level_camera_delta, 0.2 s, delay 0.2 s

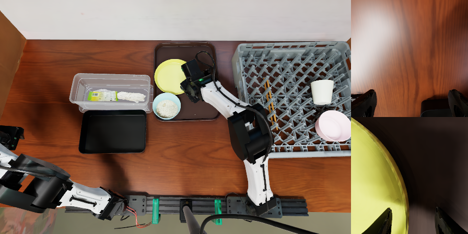R 55 873 437, -15 91 39, 62 40 -68, 37. L -536 720 150, -12 99 0, 9 1 100, 64. Camera 903, -1 94 34, 100 1 0

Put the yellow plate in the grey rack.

R501503503500500500501 L500500500500500500501
